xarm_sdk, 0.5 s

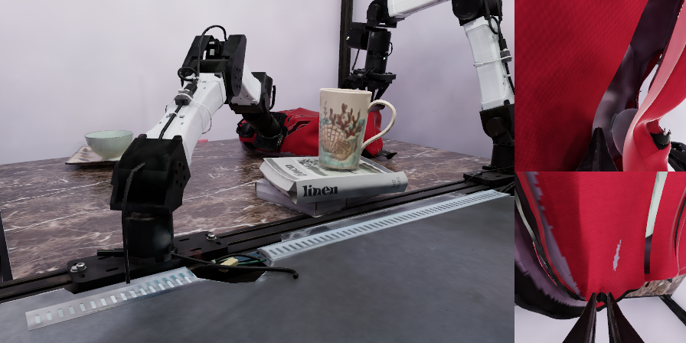R 392 -365 129, 12 1 -99, 99 9 12, 16. L 468 -123 29, 41 -72 -56, 23 -51 83, 0. Camera -552 563 269, 83 -49 -25, -51 -86 -1
right.set_servo_cartesian([391.7, -365.1, 129.2, 173.1, 0.1, 95.3])
right.set_gripper_position(141)
left.set_servo_cartesian([468.2, -122.6, 29.1, 124.0, -2.2, 28.0])
left.set_gripper_position(0)

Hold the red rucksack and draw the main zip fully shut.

right.set_servo_cartesian([389.0, -365.4, 137.6, 173.2, 2.8, 113.1])
right.set_gripper_position(134)
left.set_servo_cartesian([472.8, -109.4, 18.1, 126.7, -1.8, 29.5])
